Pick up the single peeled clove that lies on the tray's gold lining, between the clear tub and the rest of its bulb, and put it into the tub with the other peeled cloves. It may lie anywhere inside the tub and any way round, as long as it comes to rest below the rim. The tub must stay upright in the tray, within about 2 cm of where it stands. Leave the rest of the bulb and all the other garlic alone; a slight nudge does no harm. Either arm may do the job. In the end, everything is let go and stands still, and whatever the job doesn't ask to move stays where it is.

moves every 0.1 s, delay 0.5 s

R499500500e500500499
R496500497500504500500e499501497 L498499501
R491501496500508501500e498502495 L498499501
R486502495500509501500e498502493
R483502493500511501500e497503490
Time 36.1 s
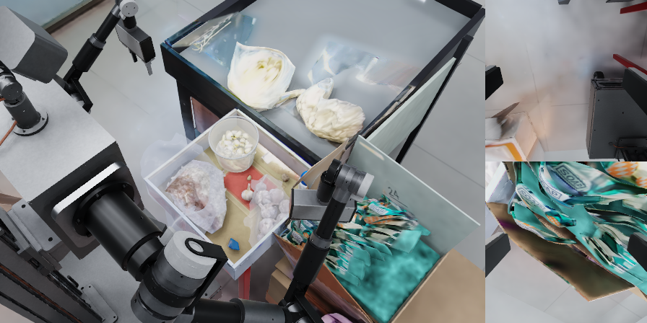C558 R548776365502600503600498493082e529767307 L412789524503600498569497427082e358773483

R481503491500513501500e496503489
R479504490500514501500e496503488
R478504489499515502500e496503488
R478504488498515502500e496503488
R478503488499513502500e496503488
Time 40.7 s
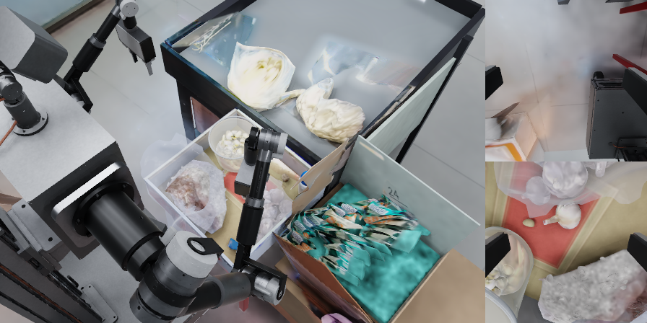C558 R506795410498599514460512409082e500778332 L412789524503600498569497427082e359773483

R497511512498513504500e490498509
R497507507499508502500e494499505
R499502502e498500501
hold
hold
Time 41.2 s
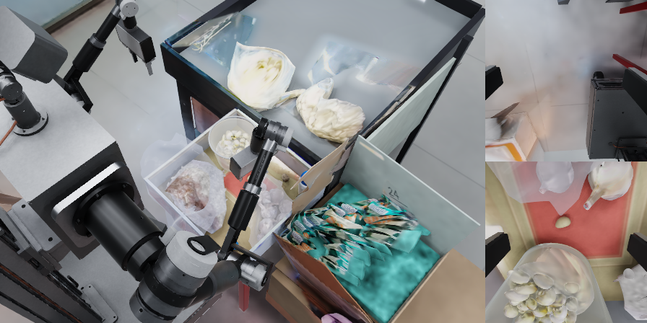C558 R506805425492599515419503441082e490777341 L412789524503600498569497427082e359773483

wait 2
R500502500500500500495
R500504500501500500495
R500509500501499500492
R500513500500500501495
R500511500500500501492
R500512500500500500495
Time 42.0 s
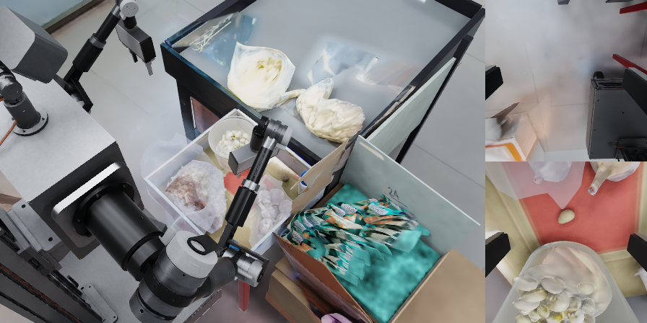C558 R506807428491599514414500450081e488776343 L412789524503600498569497427082e359773483

R500513500500500500492
R500511500500500500495
R500512501501500500492
R499513501501500501495
R499511500500500501492
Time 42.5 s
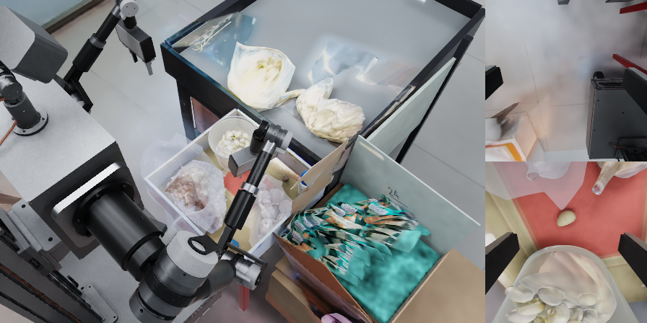C558 R505812429490598516413500450069e487777341 L412789524503600498569497427082e359773483

R499509501500500500495e503501496
R499510501500500500492e504501496
R500509500500500500495
R500507500500500500492
R500505500499499500495
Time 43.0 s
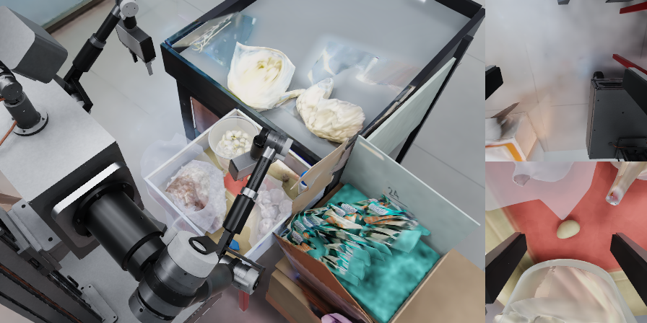C558 R505818429490598517413500450056e485779339 L412789524503600498569497427082e359773483

R499504500499500500492
R500501501500500500495
R500500501500500500492
R500501500500500500495
R499501500500500500492
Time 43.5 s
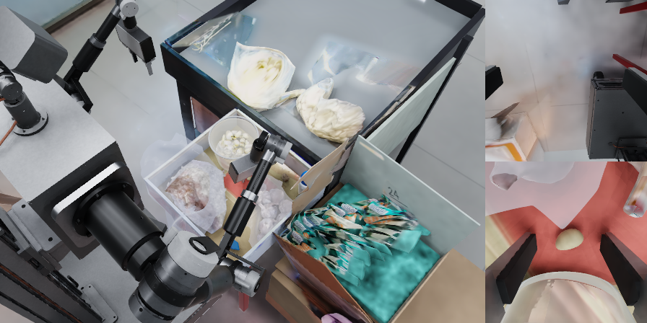C558 R505822430490598517413500450043e486779338 L412789524503600498569497427082e359773483

R500500499500500500495
R500500499500500500492
R500494499500500500495
R501488498500500500492
R502487498500500500495
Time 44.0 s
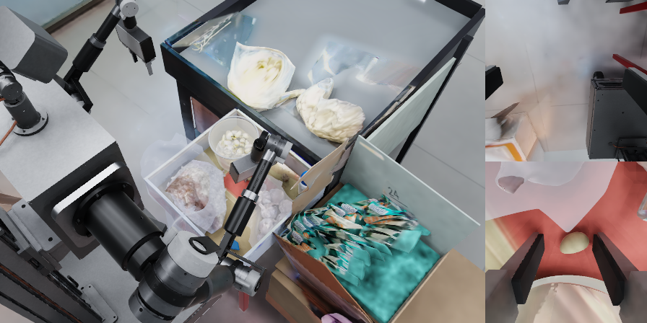C558 R506823430491598517413501450031e486779338 L412789524503600498569497427082e359773483

R502491499500500500492
R502490499501500500495
R502487498501500500494
R502487498500500499495
R502487498500500499495
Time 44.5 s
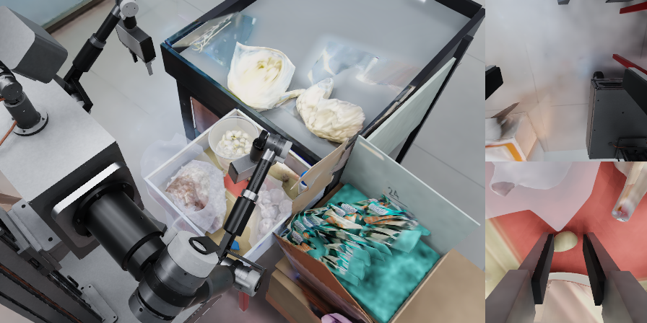C558 R505821429490598516414499449019e486779338 L412789524503600498569497427082e359773483

R501486498500500500495
R501487498
R502486498
R502486498
R502487499
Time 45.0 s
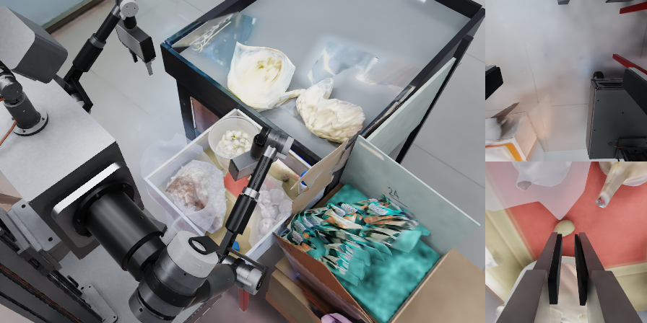C558 R505815428490598517414500449005e488778339 L412789524503600498569497427082e359773483

R501486499
R501486499
R501486499
R501486500
R501486501
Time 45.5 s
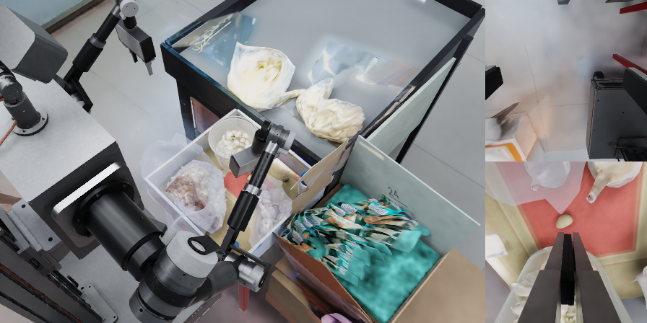C558 R506808426490598516414499449000e489777341 L412789524503600498569497427082e359773483

R501486500
R500486501
R500486502
R500486502
R499486502
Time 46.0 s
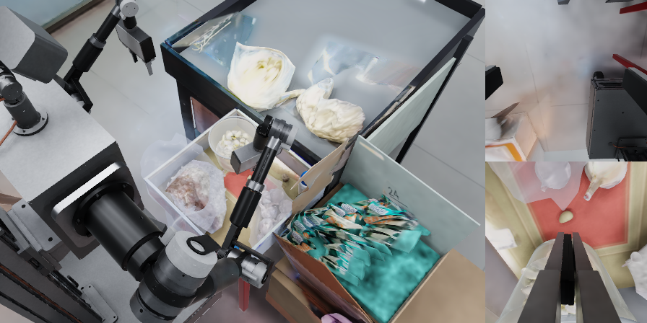C558 R507801425490598516414500449000e491776343 L412789524503600498569497427082e359773483

R498486504
R499487504
R499492502
R500498501
Re505500498
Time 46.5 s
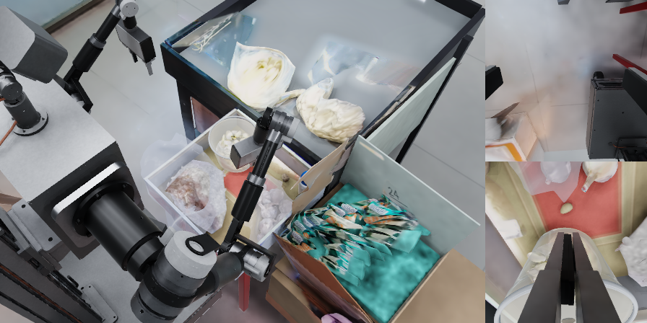C558 R507793425490598516414500450000e493773346 L412789524503600498569497427082e359773483

Re505500498
hold
hold
hold
hold
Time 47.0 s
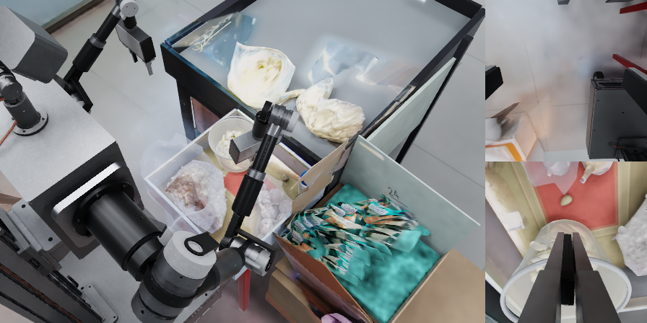C558 R506789427490598516414499449000e494772349 L412789524503600498569497427082e359773483

R500506500501502500533
R500512501501503500533
R500514500500504501510
R500513500501504501500
R499514500501504500500
R499514500500504500500
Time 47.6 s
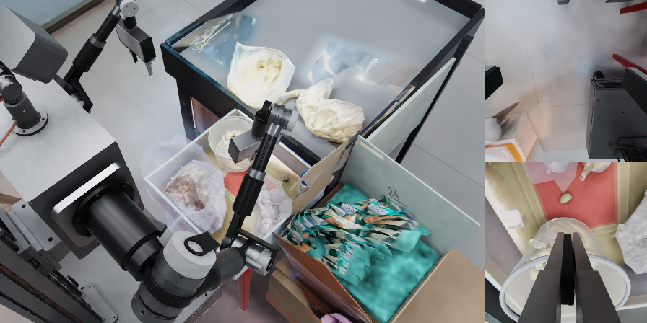C558 R506789427490598517413500450012e494772349 L412789524503600498569497427082e359773483

R500513500500504501500
R500513500501504501500
R499514500501504500500
R499514500500504500500
R499514501500504501500
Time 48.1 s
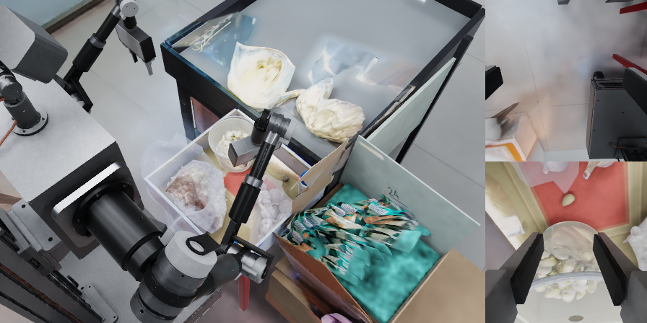C558 R506796428491598520410500456034e491775345 L412789524503600498569497427082e359773483

R500514501501504501500
R500514500e500504491
R499513500e502503492
R500513500
R500508500
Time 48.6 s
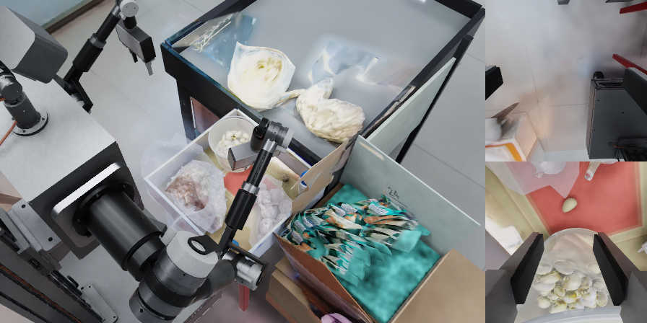C558 R506803428492597521407500464034e488777341 L412789524503600498569497427082e359773483

R500507500
R500509501
R499509500
R500508500
R500507500
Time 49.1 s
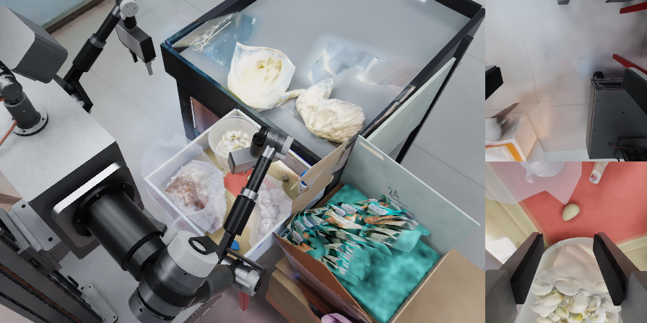C558 R506810429492597523406500466034e486779338 L412789524503600498569497427082e359773483

R500506500
R500506501
R499506501
R499505500
R500504500
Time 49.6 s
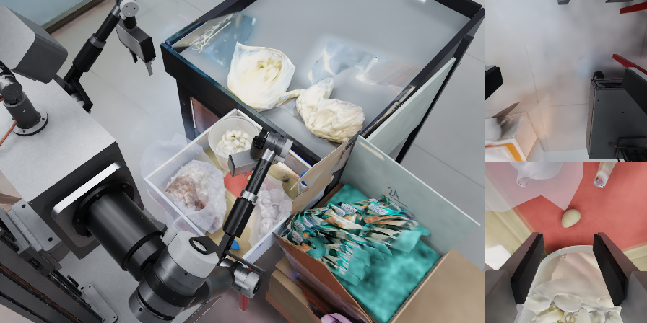C558 R506814430492597523406500467034e486780337 L412789524503600498569497427082e359773483

R500504500
R500504500
R500503500
R500503500
R500503500
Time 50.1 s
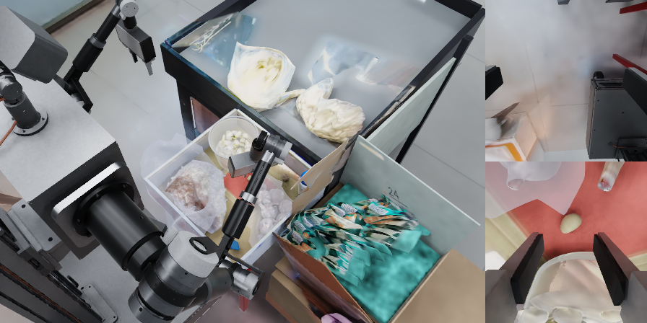C558 R506817430492597523406500467034e485780336 L412789524503600498569497427082e359773483

hold
R500501500
R500502501
R500503500
R499503500
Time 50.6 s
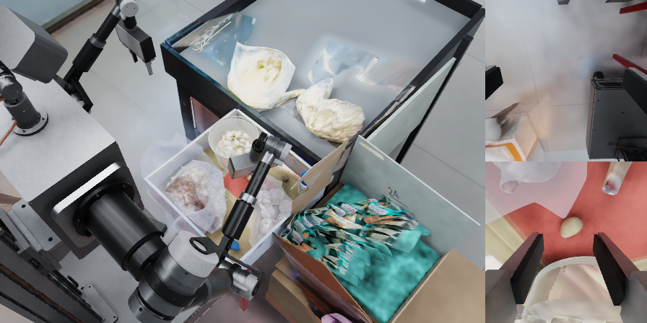C558 R506818430492597523406500467034e485780336 L412789524503600498569497427082e359773483

R499502500
R500502500
R500503500
R500503501
R500503501
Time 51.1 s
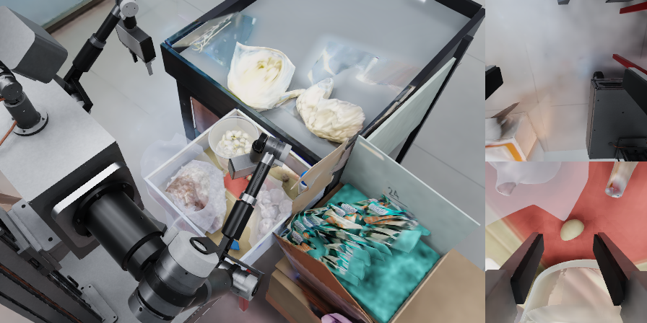C558 R506819430492597523406500467034e485780336 L412789524503600498569497427082e359773483

hold
hold
hold
hold
hold
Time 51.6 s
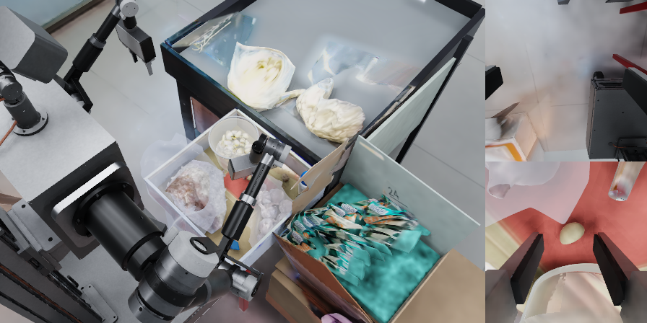C558 R506821430492597523406500467034e484780335 L412789524503600498569497427082e359773483

R500501500
R500502499
R500502499
R499503500
R499503500
R500502499
R500502500
R500502500
R499502499
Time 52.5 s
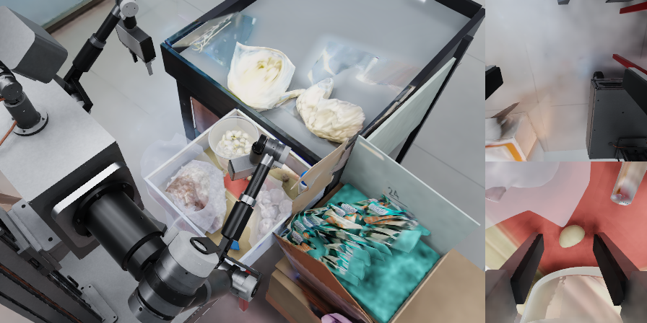C558 R506822430492597523406500467034e484781335 L412789524503600498569497427082e359773483

R499502499
R500501500500501500495
R500501500500501500495
R500500500500500500492
R500500500500500500495
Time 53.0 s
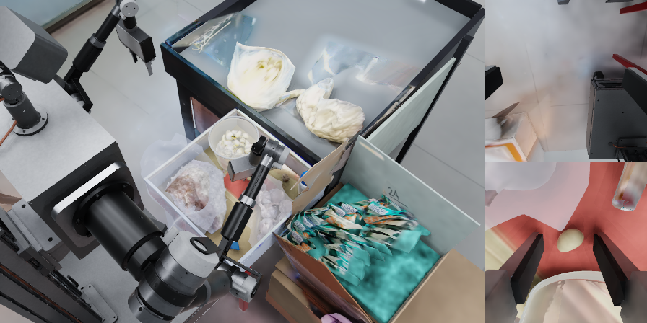C558 R505823430492597523406500467034e484781335 L412789524503600498569497427082e359773483

R500501500500500500492
R500500500500500500495
R500500500500500500492
R503501498500500500495
R500499499500500500493
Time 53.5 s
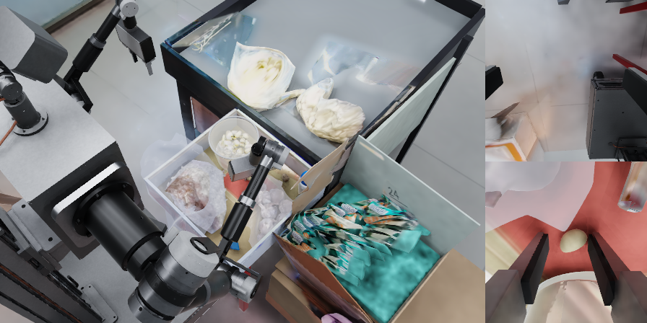C558 R506823430493597523406501467026e484781334 L412789524503600498569497427082e359773483

R499499500500500500495
R500499500500500500494
R501500500500500500495
R500500500500500500495
R500500500500500500506
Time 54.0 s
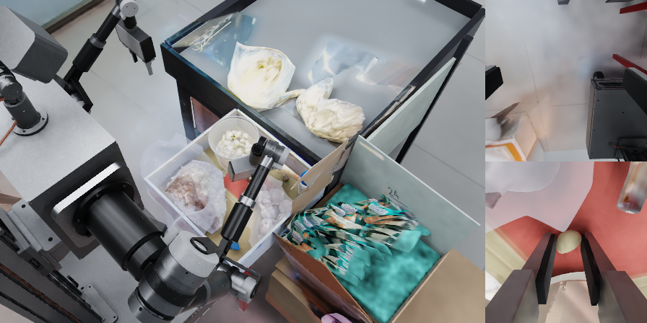C558 R506823430492597523406500467016e484781334 L412789524503600498569497427082e359773483

hold
hold
hold
R501494500
R501488499
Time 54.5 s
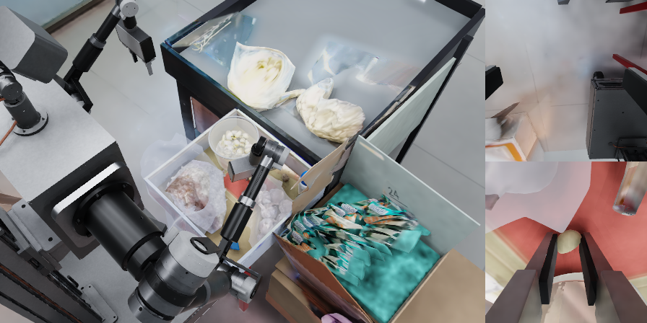C558 R506823430492597523406500467015e484781334 L412789524503600498569497427082e359773483

R501487498
R501492499
R501492499
R500488498
R501487498
R501486498
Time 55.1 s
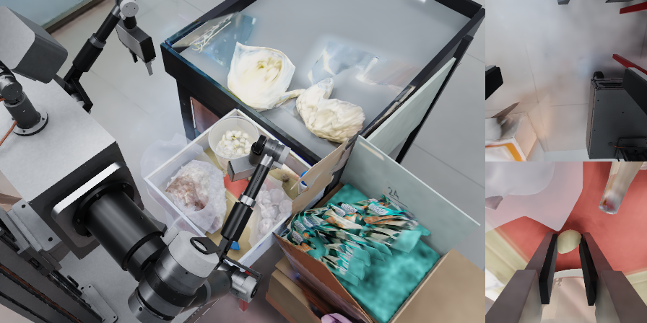C558 R505821429492597522406500466014e484781335 L412789524503600498569497427082e359773483

R501486497
R501487498
R501487498
R501486498
R501486498
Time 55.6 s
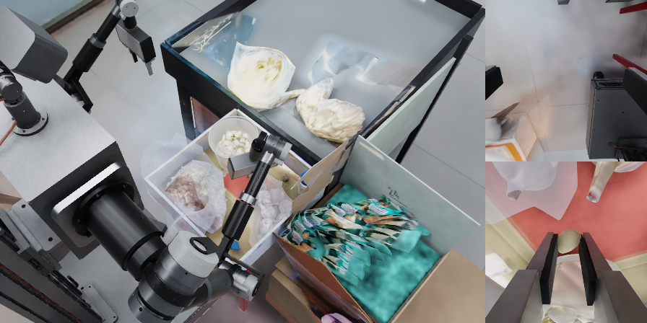C558 R505815428492597522406500466014e485780336 L412789524503600498569497427082e359773483

R501487499
R501487499
R500486499
R500486500
R500486500
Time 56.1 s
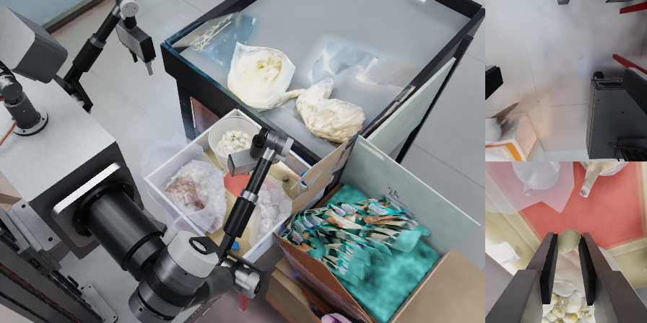C558 R506807426492597522406500466014e487779337 L412789524503600498569497427082e359773483

R500486499
R500486500
R499486501
R499487502
R498487502
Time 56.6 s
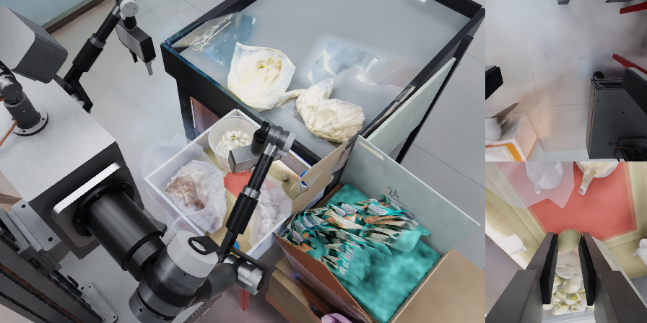C558 R507800425492597522406500467014e489778340 L412789524503600498569497427082e359773483

R498486503
R498486504
R499492502
R500498501
hold
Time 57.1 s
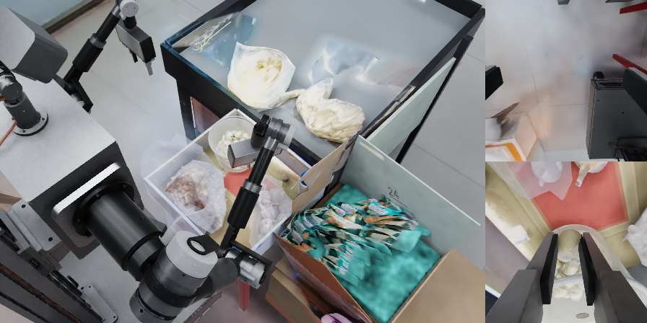C558 R506793425492597522406500467014e490776343 L412789524503600498569497427082e359773483

hold
R498495503
R495490506
R495489507
R494493509
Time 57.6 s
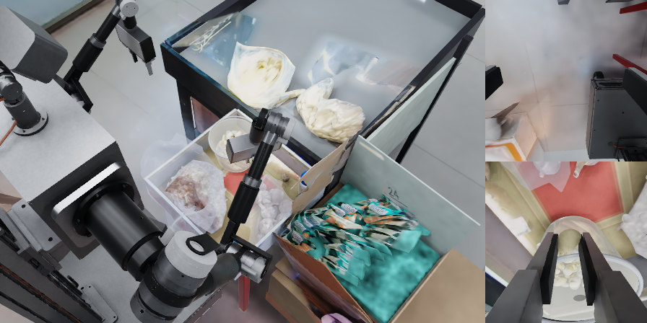C558 R505789426492597522406500466014e491774346 L412789524503600498569497427082e359773483

R493495511
R493496510e505494508
R493499511e506495506
R494502511
R493502511
R494504510
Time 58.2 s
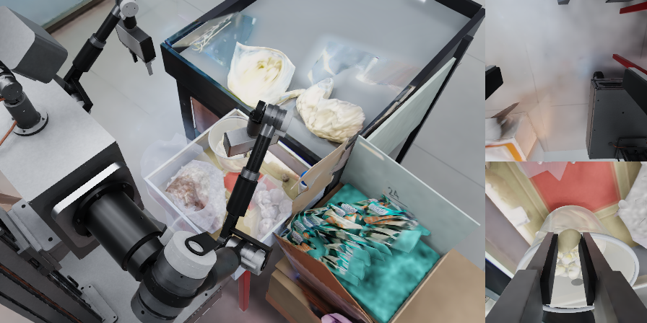C558 R503785429492597522406500467014e490772350 L412789524503600498569497427082e359773483

R495507510
R495507510
R495508509e503498501
R496510508e504499500
R496510507
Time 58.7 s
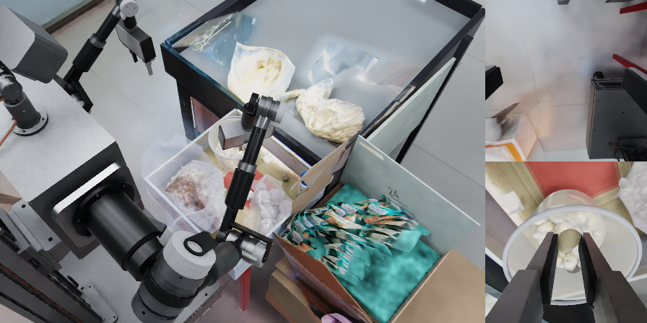C558 R500785435492597522406500467014e491770353 L412789524503600498569497427082e359773483

R497511507
R497512507
R498511506
R498511506
R498512506
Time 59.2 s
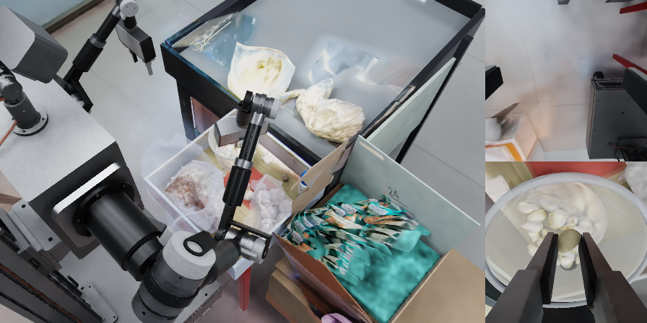C558 R497790441492597523406500467014e490770354 L412789524503600498569497427082e359773483

R498512505
R498512505e504500499
R498513505e504500499
R499513504
R500509503
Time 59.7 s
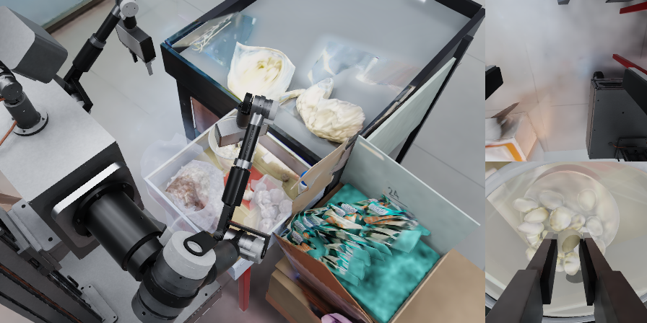C558 R496796444492597523406500467014e489770354 L412789524503600498569497427082e359773483

R500506502
R500503501499500500515
R500501500499500500515
hold
hold
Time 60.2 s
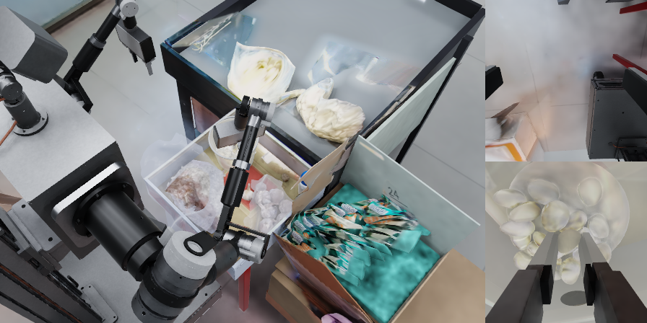C558 R495802447492597523406500467014e489771353 L412789524503600498569497427082e359773483

R500494500
R500488500
R500486501
R500485501
R500486501
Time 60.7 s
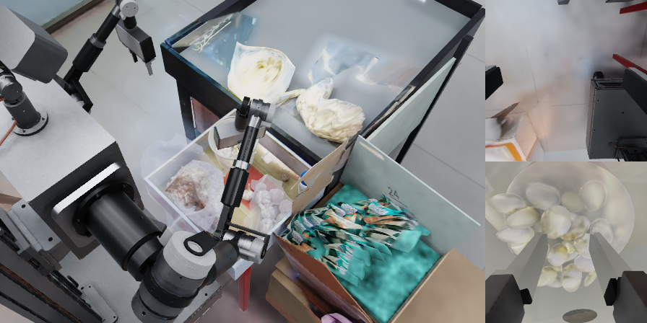C558 R495803447492597522406499467028e489771353 L412789524503600498569497427082e359773483

R500487501
R500486500
R500486500
R500486501
R500486501
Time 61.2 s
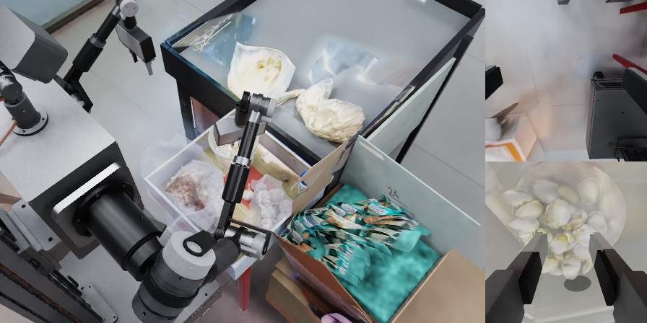C558 R495798447492597521406500467028e490769355 L412789524503600498569497427082e359773483

R500492501
R500498501
hold
hold
hold
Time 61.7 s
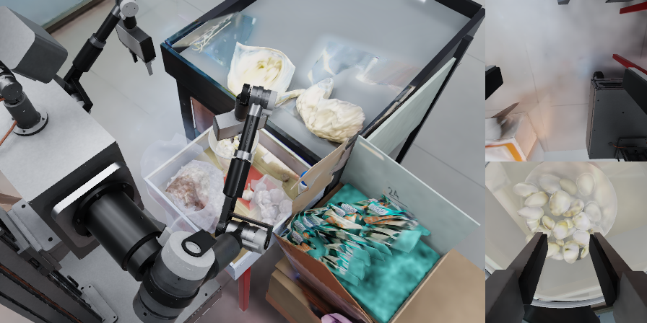C558 R495791447492597521406500467028e491767358 L412789524503600498569497427082e359773483

hold
hold
hold
hold
hold
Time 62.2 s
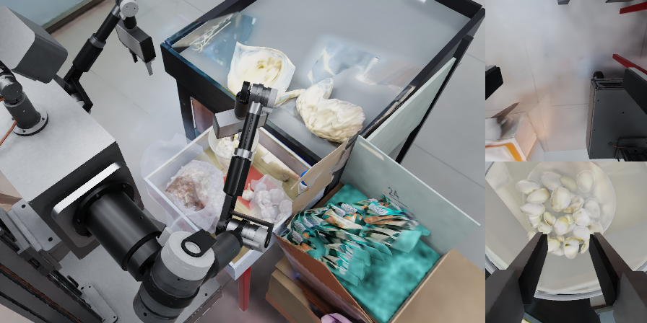C558 R495789447492597521406500467028e491766359 L412789524503600498569497427082e359773483

hold
hold
hold
hold
hold
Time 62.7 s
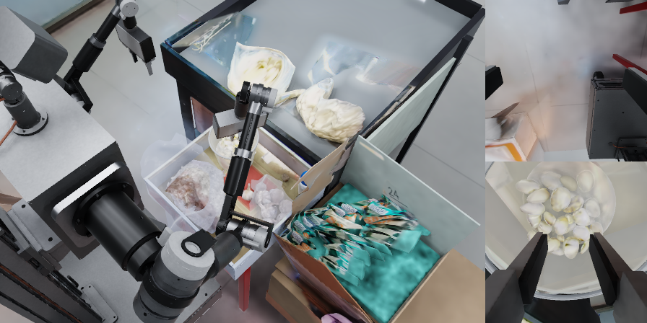C558 R495789447492597521406500467028e491766359 L412789524503600498569497427082e359773483

done
